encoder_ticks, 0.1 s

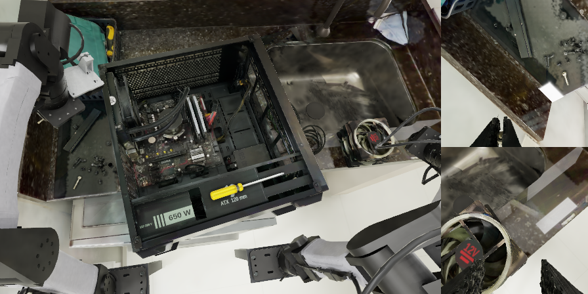R joints -62 89 68 -30 -16 -15, 234 -577 169, 53 -40 -75, -65 -76 -5, 43. L joints -5 103 108 -85 -22 46, 363 266 231, 19 36 -91, -72 -58 -38, 6. Camera 60 -2 739, 34 -12 -93, -13 -99 8
1339,3063,2827,1702,1862,1872,43,1986,3224,3279,1078,1797,2569,6

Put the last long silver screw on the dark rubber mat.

1339,3063,2827,1702,1862,1872,43,2081,3152,3101,1171,1850,2532,3
